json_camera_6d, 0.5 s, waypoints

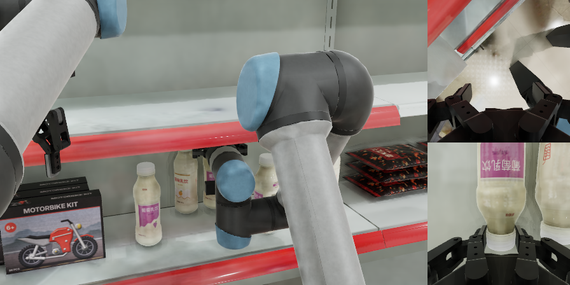R 3 -1 1341, -15 -29 95, -99 5 -14, 37. L -283 39 812, 1 95 31, 93 10 -35, 85. Camera 610, 0 -95 -32
{"right": {"position": [0.003, -0.001, 1.341], "rotation": [0.007, 0.957, 0.291, -0.989, 0.050, -0.142], "gripper": 0.037}, "left": {"position": [-0.283, 0.039, 0.812], "rotation": [0.363, -0.289, 0.886, 0.932, 0.102, -0.348], "gripper": 0.085}}

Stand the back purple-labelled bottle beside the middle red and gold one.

{"right": {"position": [0.017, 0.037, 1.208], "rotation": [0.004, 0.954, 0.299, -0.989, 0.049, -0.142], "gripper": 0.000}, "left": {"position": [-0.283, 0.039, 0.812], "rotation": [0.363, -0.289, 0.886, 0.932, 0.102, -0.348], "gripper": 0.085}}
